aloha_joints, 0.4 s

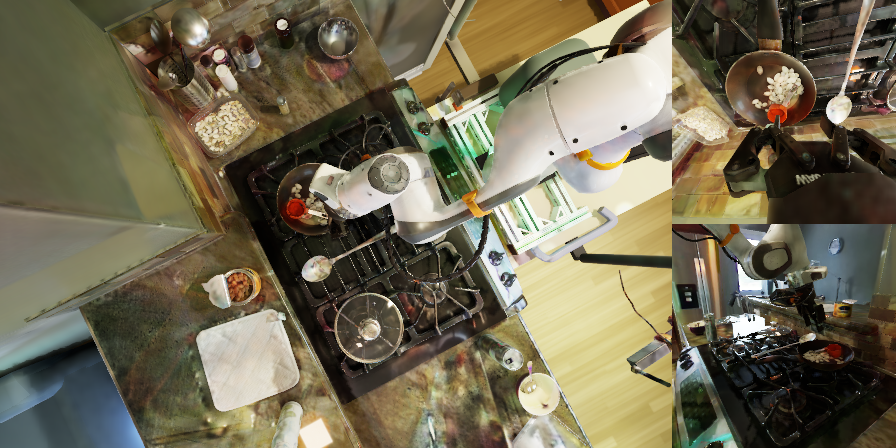R joints 6 -3 -18 -135 -2 156 -2, 580 -116 173, 37 -6 -93, 15 99 0, 72. Camera 585 -29 1058, -3 -6 -100, -89 45 0
[0.112, -0.058, -0.314, -2.357, -0.027, 2.714, -0.033, 0.82]

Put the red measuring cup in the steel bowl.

[0.089, 0.031, -0.338, -2.239, 0.039, 2.650, -0.098, 0.82]
